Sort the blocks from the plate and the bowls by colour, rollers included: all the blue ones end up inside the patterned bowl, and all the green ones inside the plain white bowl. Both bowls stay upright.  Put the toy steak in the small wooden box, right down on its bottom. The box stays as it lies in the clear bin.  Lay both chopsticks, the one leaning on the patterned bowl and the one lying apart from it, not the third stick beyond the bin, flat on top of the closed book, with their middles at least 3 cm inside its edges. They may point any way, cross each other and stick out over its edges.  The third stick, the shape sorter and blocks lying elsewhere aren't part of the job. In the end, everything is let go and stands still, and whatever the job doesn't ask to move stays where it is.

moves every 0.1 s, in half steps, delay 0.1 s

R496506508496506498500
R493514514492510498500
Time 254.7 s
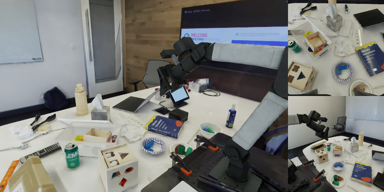C521 R527564428449566555574501567074

R484526529486520497500
R478544541480530493500
R471570558473540490460
R468590570471548490460
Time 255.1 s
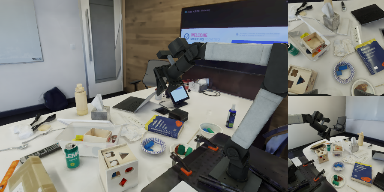C521 R522568434456571555581504559060

R467614576473552490467
R465626580475552491488
R463630584482550493508
R459628589488548497500
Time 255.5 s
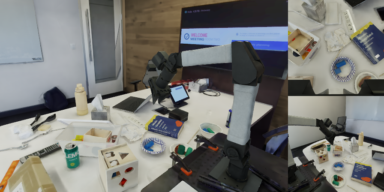C521 R517585444472581552591505541028

R463628590492546498500
R467630588496544498500
R471636584496542498500
R473642580498540496500
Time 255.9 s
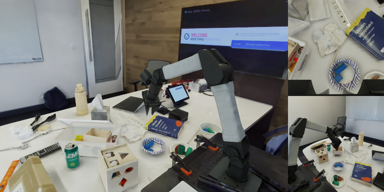C521 R509609457487585550598504520027

R476644572498540496500
R480646567498538496500
R488632559498536496500
R491620553498532496500
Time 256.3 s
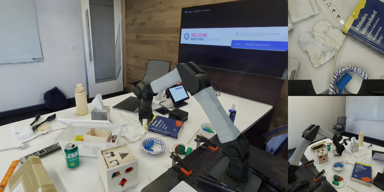C521 R505629466496587549600501505027

R499596542500528496500
R502582534500524496500
R509568523498516496500
R515562517498512496500
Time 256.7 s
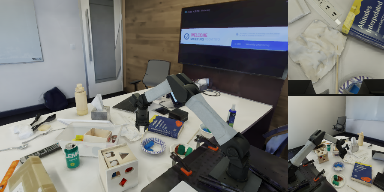C521 R501643473502587550600502494027

R521556511496508494500
R521550511496506494500
R517544511498504494500
R516540507498504494500
